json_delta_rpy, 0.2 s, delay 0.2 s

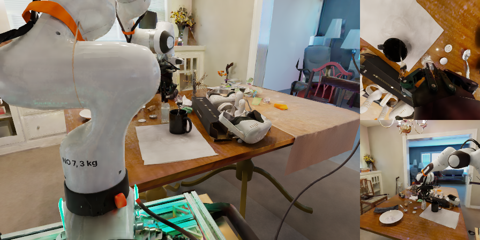R 616 -299 125, 0 3 -100, 82 57 2, 14. Camera -403 -35 416, 89 -30 -35, -32 -95 1

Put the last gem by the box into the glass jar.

{"arm": {"position": {"x": 0.5, "y": 2.2, "z": -4.3}, "rotation": {"roll": -0.1, "pitch": -0.1, "yaw": 0.5}, "grip": 0.00}}
